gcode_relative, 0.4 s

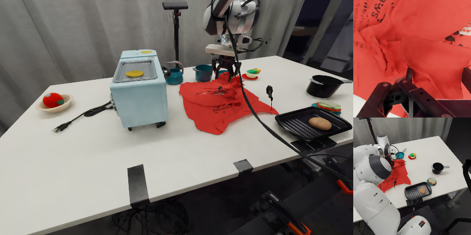R 704 -115 88, -1 0 -100, 92 39 -1, 71. Camera 159 382 404, 72 -30 -62, -41 -91 -3

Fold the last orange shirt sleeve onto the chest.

G91 G1 X21.0 Y47.5 Z-16.6 A0.1 B0.1 C-7.7 S50.5
